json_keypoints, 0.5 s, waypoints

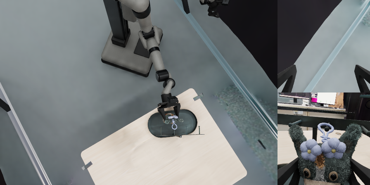R 464 -607 150, 50 -87 0, -86 -49 12, 65. L 598 276 -72, 75 11 -66, -2 -98 -20, 89. Base. Camera 312 -694 1113, -6 17 -98, 94 33 0
{"right": {"points": [404.6, -503.2, 149.1, 501.0, -586.2, 144.6, 427.4, -628.3, 154.8]}, "left": {"points": [507.9, 262.8, 7.1, 596.2, 222.9, -82.3, 598.9, 329.8, -60.8]}, "base": [0.0, 0.0, 0.000]}

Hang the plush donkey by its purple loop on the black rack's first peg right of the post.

{"right": {"points": [411.0, -514.7, 124.3, 505.1, -599.4, 120.0, 434.7, -639.1, 127.8]}, "left": {"points": [508.0, 262.6, 7.1, 596.3, 222.9, -82.4, 598.8, 329.8, -60.8]}}
